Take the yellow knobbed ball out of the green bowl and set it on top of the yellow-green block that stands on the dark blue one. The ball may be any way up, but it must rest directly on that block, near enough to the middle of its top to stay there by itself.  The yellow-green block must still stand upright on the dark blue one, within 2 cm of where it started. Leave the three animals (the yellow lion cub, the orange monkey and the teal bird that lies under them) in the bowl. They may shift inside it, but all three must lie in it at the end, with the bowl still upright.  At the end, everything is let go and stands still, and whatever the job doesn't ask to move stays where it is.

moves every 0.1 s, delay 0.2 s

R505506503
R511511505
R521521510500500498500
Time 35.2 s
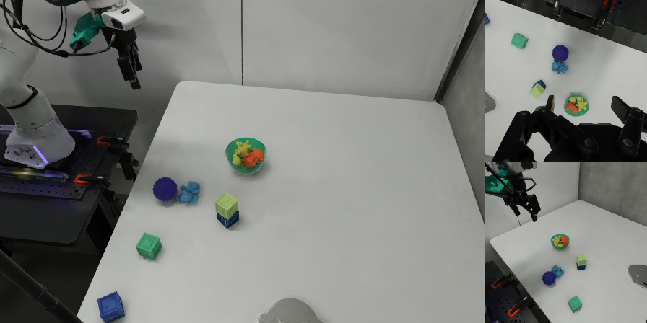C548 R434645457512599498486504599088e308561468

R529529514
R528530515
R530532516502501498500
R532532517502501497500
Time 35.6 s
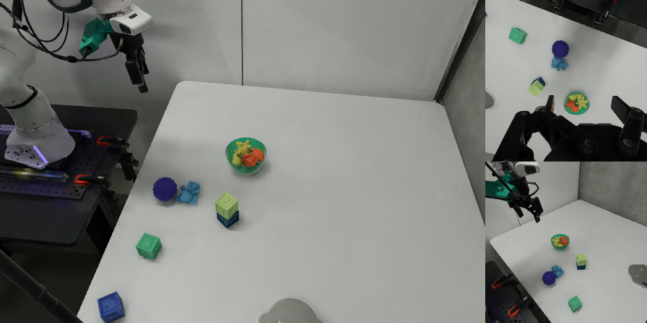C548 R439650458514599497486504599088e313559468

R534534517502501497500
R526526514
R527527515502501498488
R530528516502501497488
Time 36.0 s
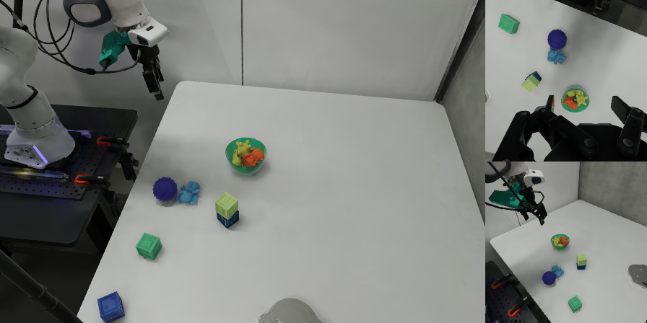C548 R448660462516599498485504599088e324556467

R534530517502501496490
R528525515502501497500
R530526515502501498489
R533527515502501497489
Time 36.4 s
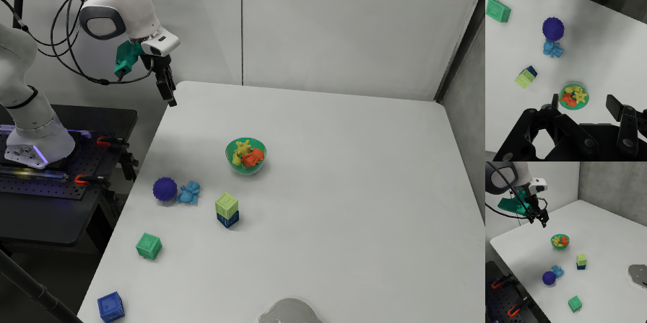C548 R455668466519598499485504599075e335554467

R537530517502501496491
R531525514502501497500
R531528515502501497488
R533529515502501497488
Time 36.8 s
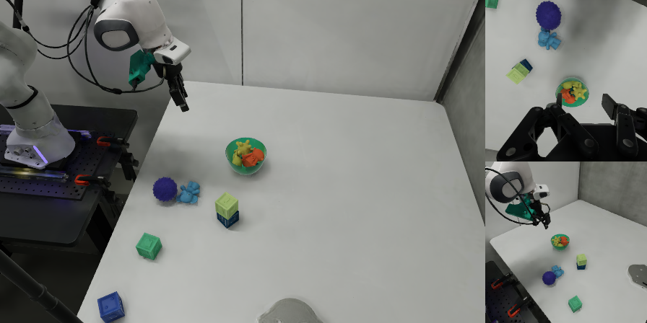C548 R462676469523597500485503599064e346554467

R536532517502501496490
R530526514502501497500
R532529514501501498489
R534530514501501497489
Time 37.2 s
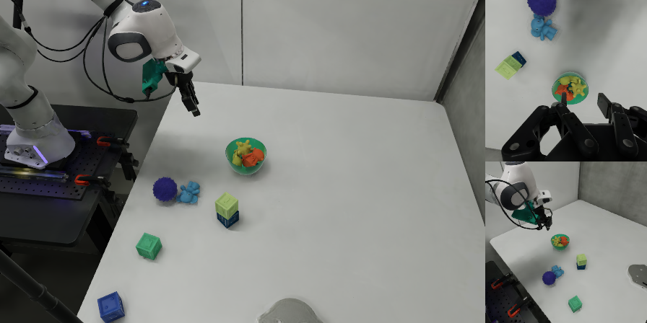C548 R470685473526596501485502599052e358556467

R537533515501501496491
R531528512501501497500
R531531512501501498495
R533532512501500497495
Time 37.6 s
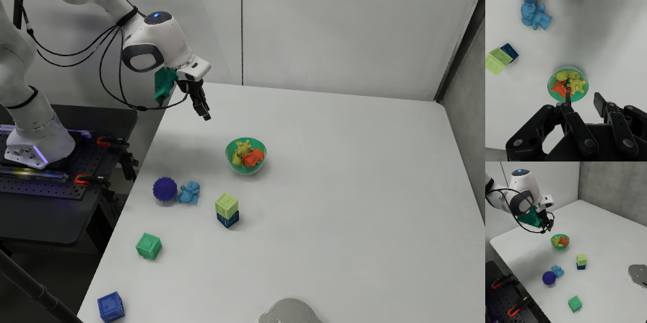C548 R477693477529596503486502599041e370559468

R537534513500500497500
R531529510
R531531509500500498500
R531530507500501497500
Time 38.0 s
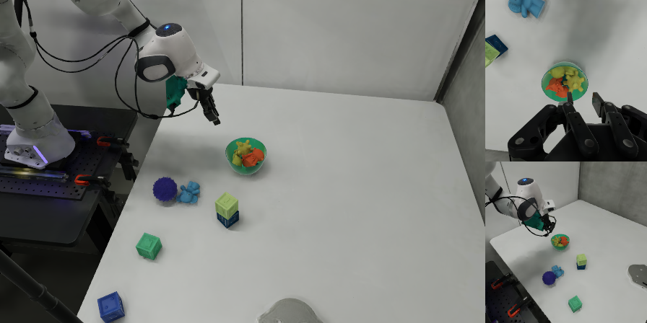C548 R484702480531595504486501599036e382564468

R530529506500501497500
R525524504
R522522503
R520518502
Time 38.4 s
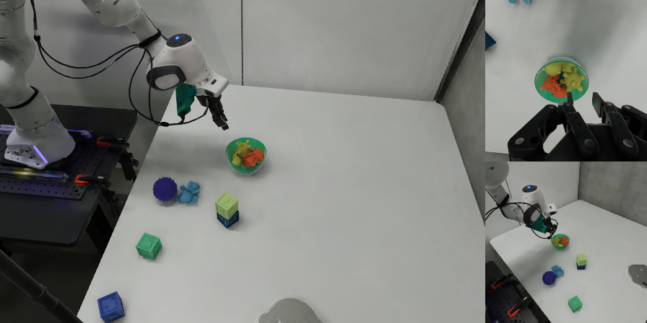C548 R491710483533594505486500599036e391570470

R518515501
R516513501
R514511500
R512509500
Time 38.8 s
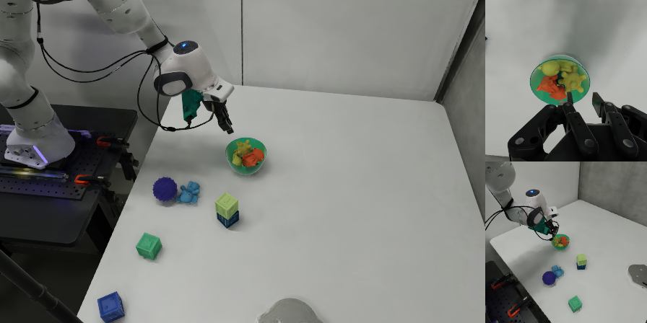C548 R494716484533594505486500599036e397575471

R511508499
R510509499
R510509499
R509508498
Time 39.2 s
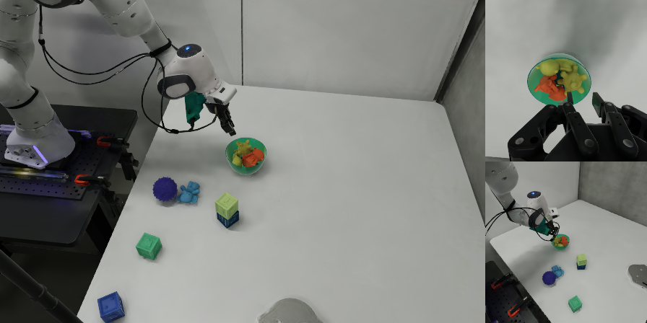C548 R496718485533594505486500599036e399577471

R508505498
R507503498
R507501498
R506500498
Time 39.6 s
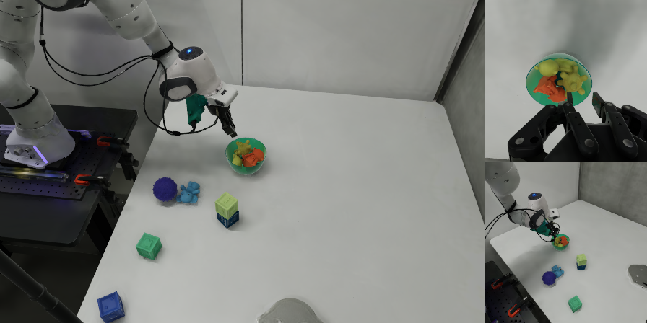C548 R497720485533594505486500599036e401579472

R506500498
R504501498
R503501499
hold
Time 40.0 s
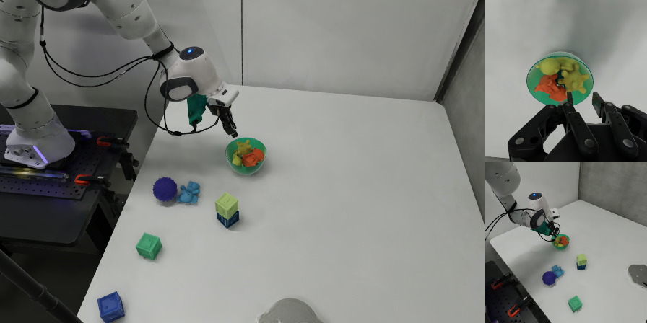C548 R498720485534594504487500599036e401579472

hold
hold
hold
hold
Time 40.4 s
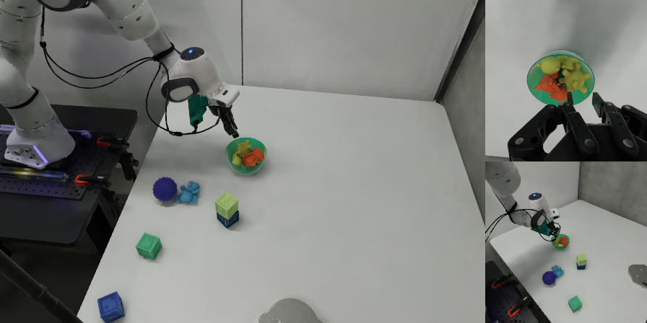C548 R499721485534594504487501599036e402580472

R501505499
R502511498
R505520498501499499500
R507525498
R509527498
R508520498
R508516498501499499500
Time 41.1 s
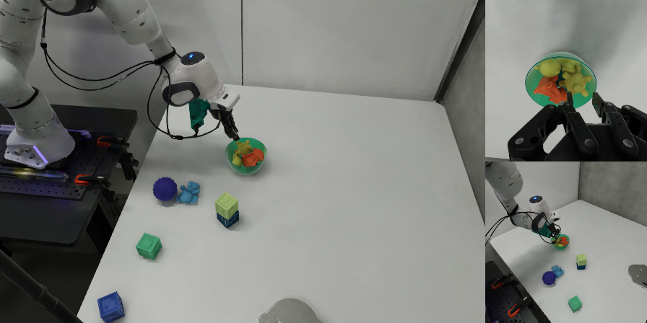C548 R499725485535594504487501599036e404583472

R508512499
R507510499
R507510499
R506509499
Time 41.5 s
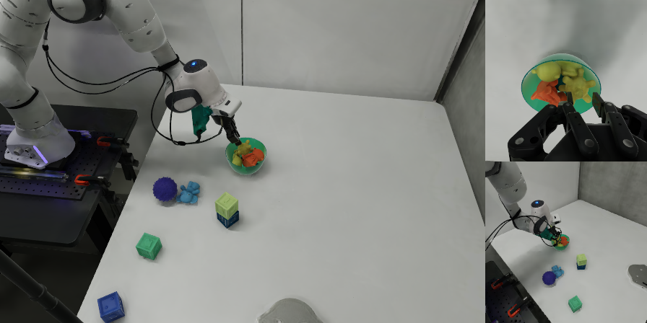C548 R501730484535594504487501599036e408587473

R506509499
R505510499
R504508499
R503505499
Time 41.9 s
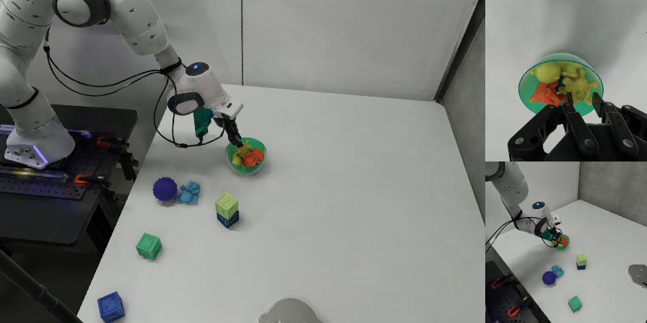C548 R502733485535593504487501599036e409590473

R503503498
R502501498
R502500498
hold
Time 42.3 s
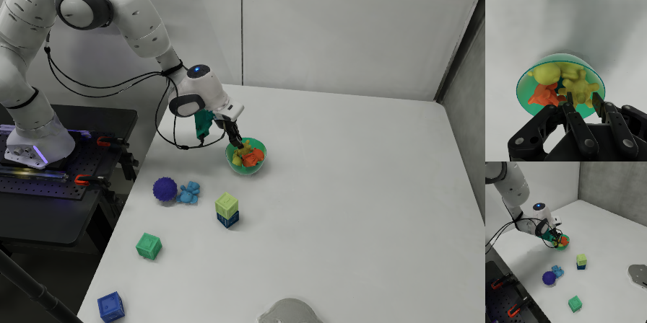C548 R503735485535593504487500599036e410591473

hold
hold
R499500502
R499500502
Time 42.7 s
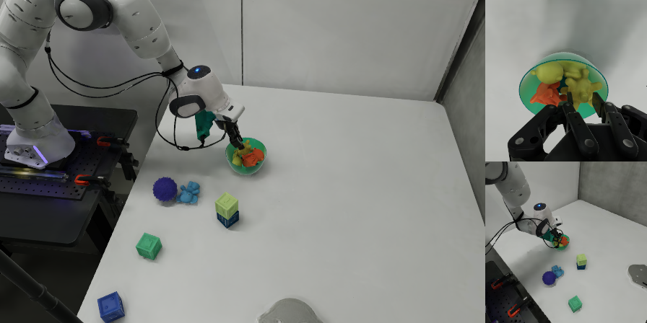C548 R503735484536593504486500599036e410591472

hold
hold
hold
hold
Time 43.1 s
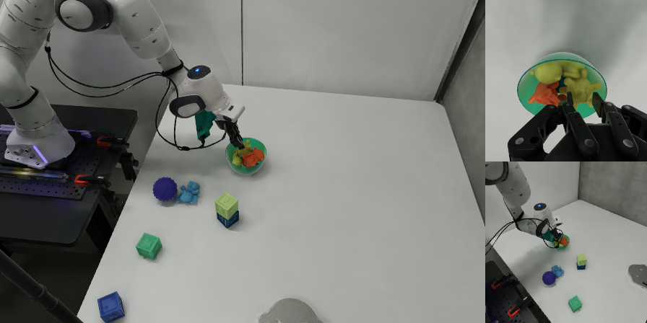C548 R503735484535593505486500599036e410591471

hold
R499500500500501500464
R499500500500501500464
R499500500500501500466
R499500500500501500477
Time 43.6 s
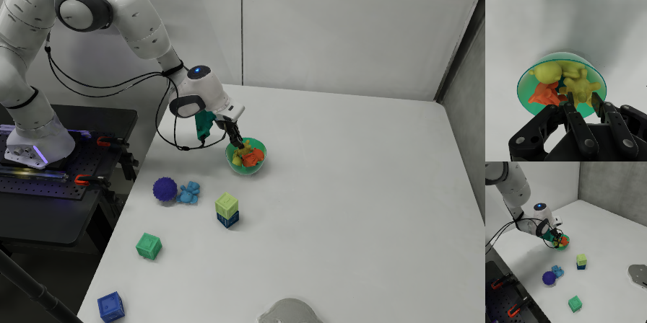C548 R503735484535593505486500599029e410591471

R499500500500501500487
R499500500500501500493
R499500500500501500493
R499500500500501500493
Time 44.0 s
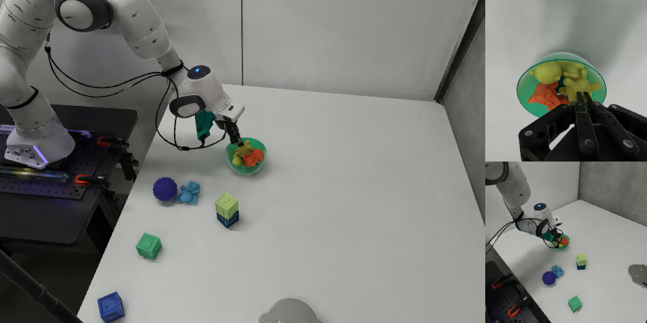C548 R503735484535593505486500599007e411591471

hold
hold
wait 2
R499492500
R498484500
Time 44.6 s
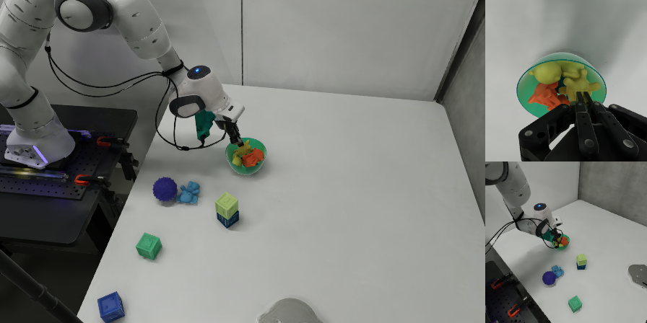C548 R503735484535593505486500599007e410591471

R497466499
R496449497
R493431490498502505493
R488421483496505511493
R485425464494508517493
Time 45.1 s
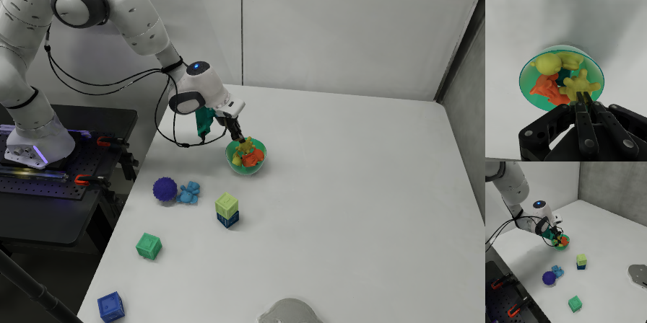C548 R505729484537593505486500599007e408588471

R482433448492511520493
R483454443492511519493
R486472443492510517493
R489487447493508516493
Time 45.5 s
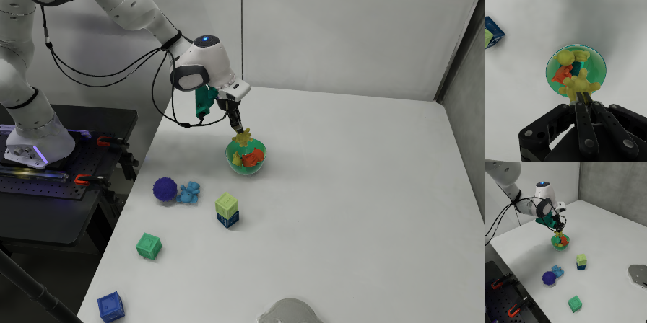C548 R502709475524597498494504600007e398576470

R492495462494506513493
R495498462494505512493
R497500462494505511493
R498501460494504511493
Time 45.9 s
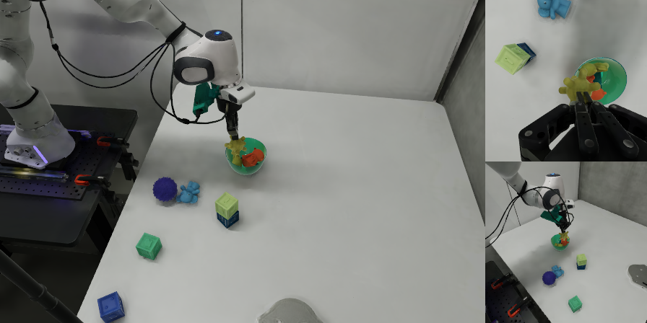C548 R498704461509599492502508600007e395573469

R500501466495503509493
R501501469495503507493
R501500473496502506493
R500500475496502506493
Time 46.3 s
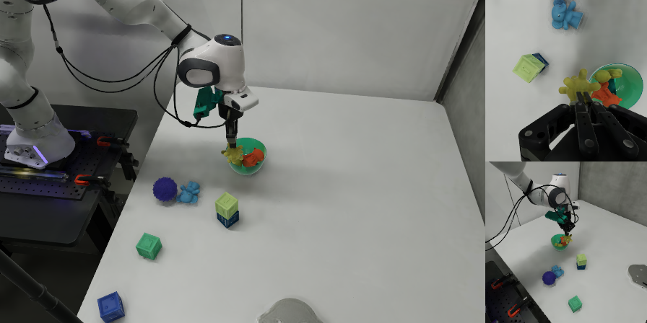C548 R497705452501599488506512599007e397575468

R500499477496501506493
R500499478497501505493
R500498481497500504493
R500498482497500504493
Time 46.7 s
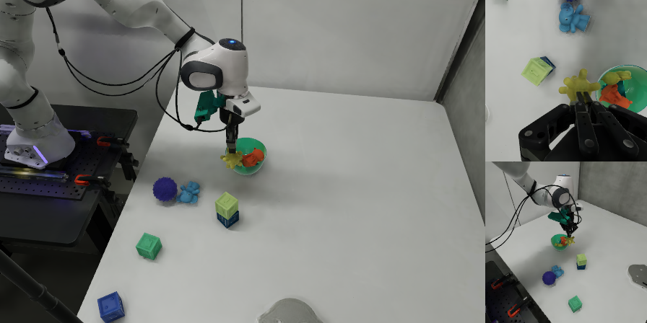C548 R496706447497599487507514599007e398576467

R499498482497500504493
R499498482497500504493
R500498483498500504493
R500497486498499504493
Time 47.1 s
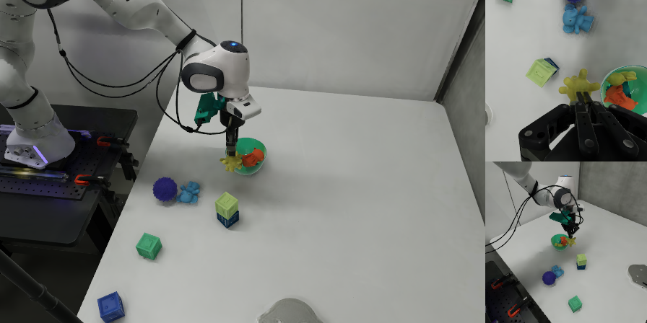C548 R496706445496599486508515599007e399577466

R500497488498499504493
R501497490498499503493
R501497490498499503493
R500497490498499503493
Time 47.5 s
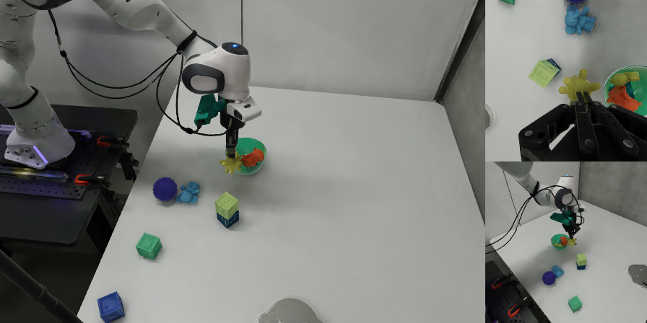C548 R496706443495599486509515598007e399577466

R501498492499499502493
R501499495
hold
hold
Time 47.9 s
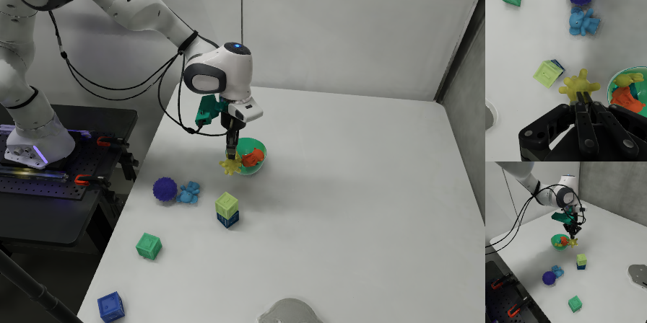C548 R496705441493598484508517598007e400578465

R500500503
R500500503
hold
hold
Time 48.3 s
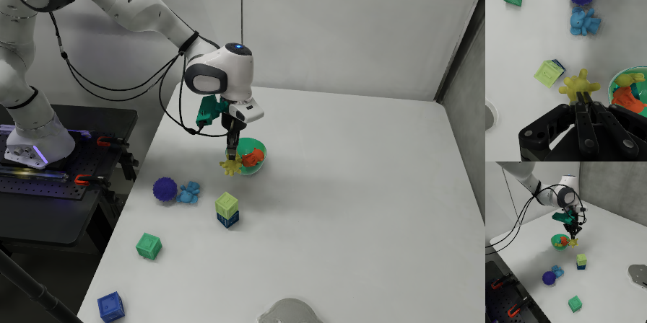C548 R496705441493598484508517598007e400578465

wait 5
R498499493499500501493
R497499485499501502493
R495500471498501505493
R494500459497502507493
R496501462497502506493
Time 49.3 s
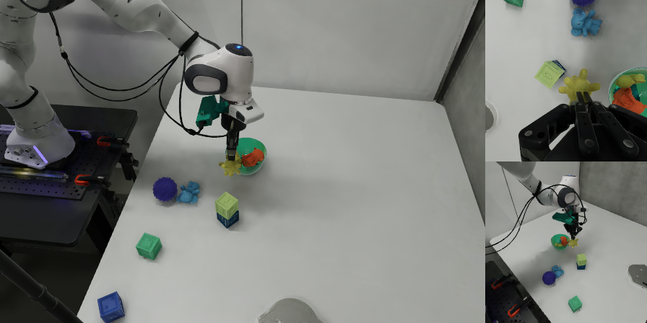C548 R495705439492598484508517598007e400578464

R498507462497502506493
R499512467497501506493
R499515470497501506493
R501513476497501505493
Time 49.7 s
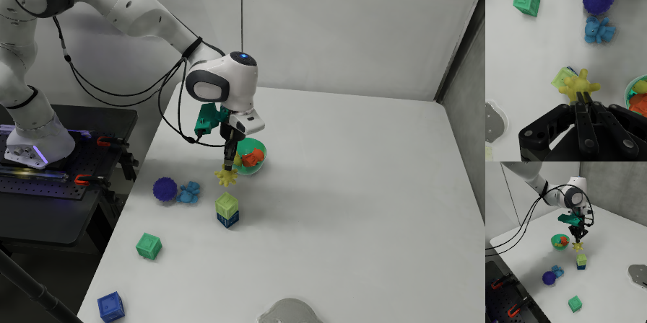C548 R493705428485597483509518598007e402580461

R502515483498501503493
R503515489
R503515493
R503513494
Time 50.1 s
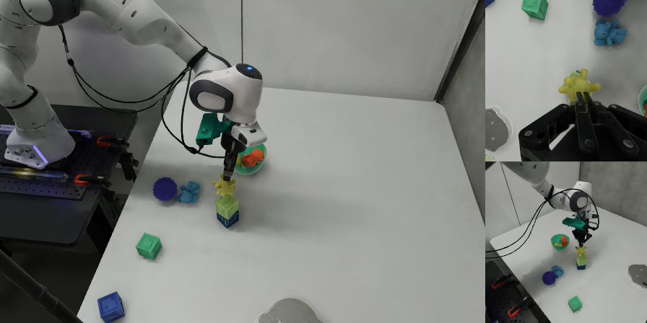C548 R492709422481597482509520598007e405584459

R503512495
R504509495
R504509495
R505510495
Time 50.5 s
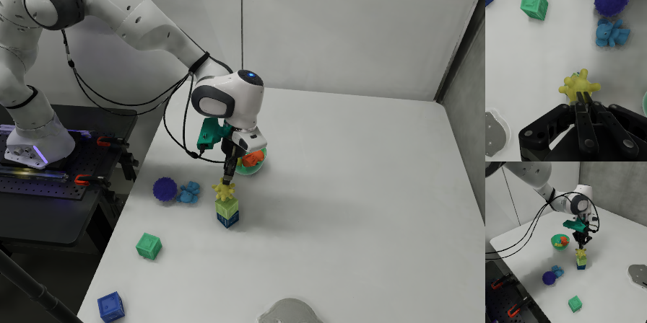C548 R492713422479596482509520598007e406586459

R505511496
R506509496
R506507496
R507505496
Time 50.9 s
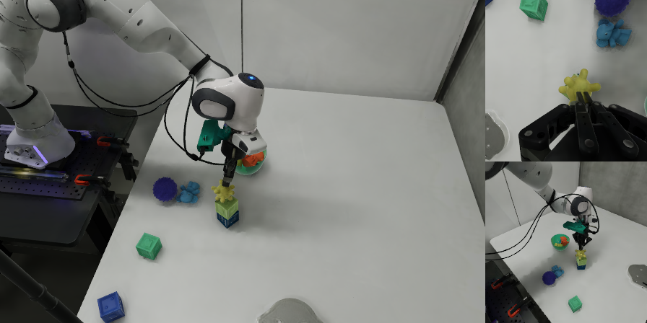C548 R491715422478596482509520598007e407587459

R507503496
R506503496
R506503496
R504503496
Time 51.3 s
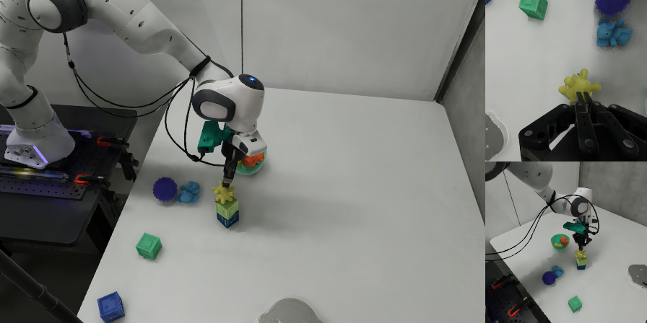C548 R491715421479596482509520598007e408588459

R503502497
R502501499
hold
hold
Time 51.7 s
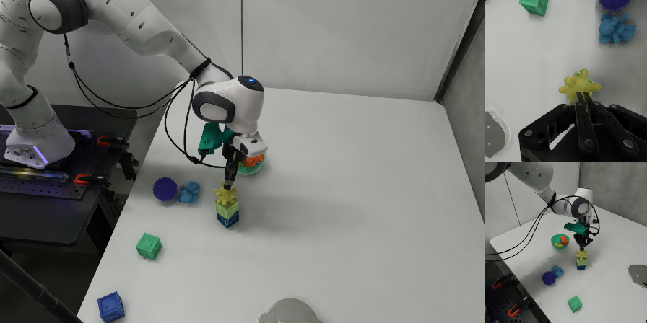C548 R492716420480596481509521597007e408588458

R500500502
R500500502
hold
hold
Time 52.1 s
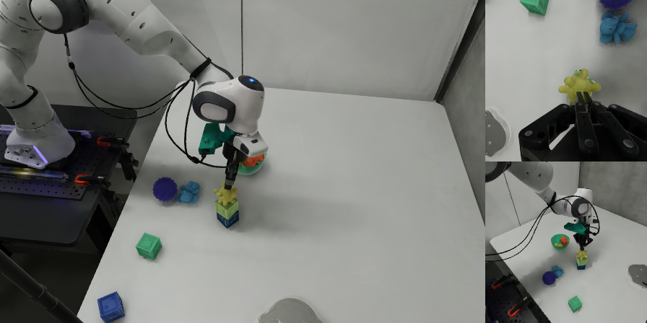C548 R493716420480596481509521597007e408588459

hold
hold
R499500501500500500529
R499500501500500500529
R499500501500500500529
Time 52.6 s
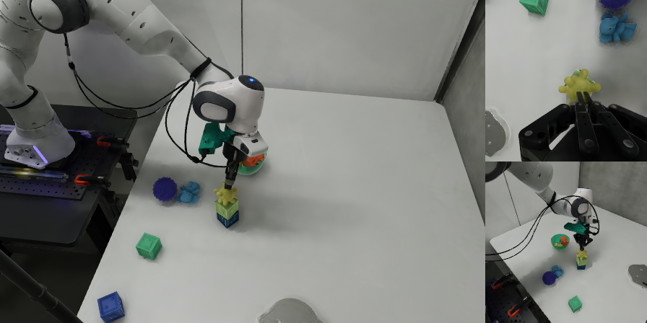C548 R493716420480596481509521597007e408588459

R499500500500500500526
R499500500500500500516
R499500500500500500506
hold
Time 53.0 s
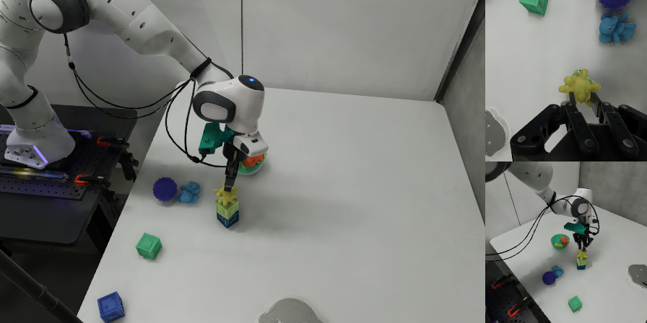C548 R493716420480596481509521597033e408588459

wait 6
R500492502
R502485503
R504469505500500500536
R506454507500500500536
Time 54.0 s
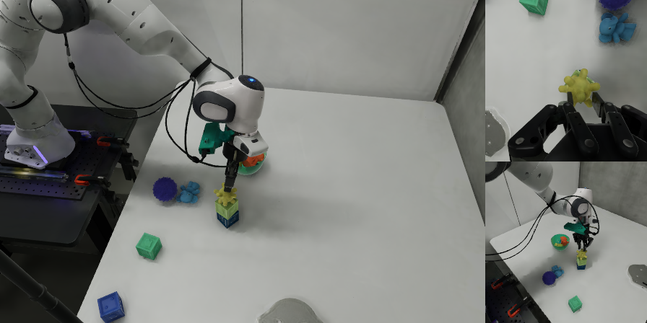C548 R493716421480596481509521597036e408588459

R504447507500500501540
R502445507500500502540
R498456505500500502530
R496466502500500503520
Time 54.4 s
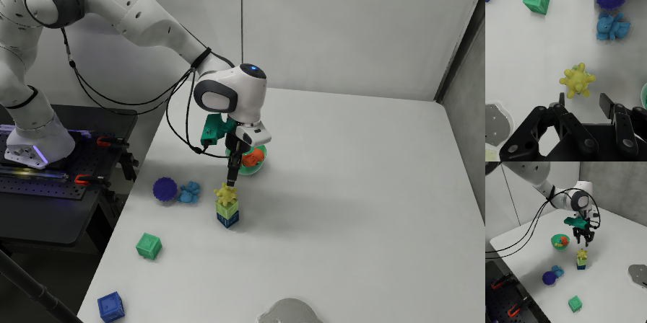C548 R496707422482597481509521597062e406585460

R495479500500500503511
R495488499
R495492499
R496493500
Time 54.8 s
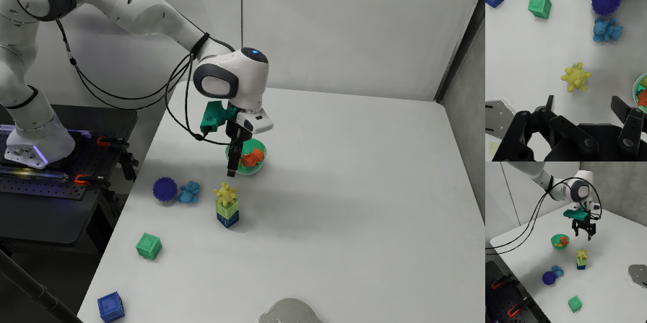C548 R496698423482597481510521597087e403582460

R496493500
R496493500
R497493500
R499494500
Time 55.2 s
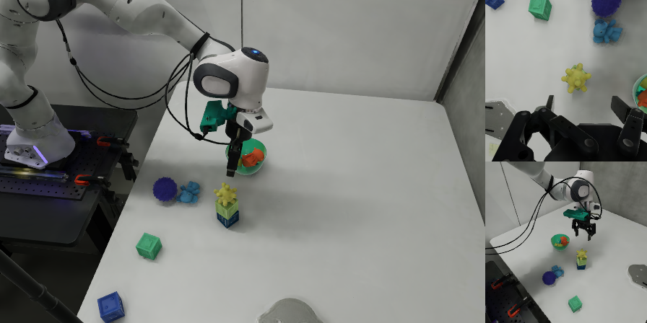C548 R496698423481596481510521597087e403581460

R499496499
R499498499
hold
hold
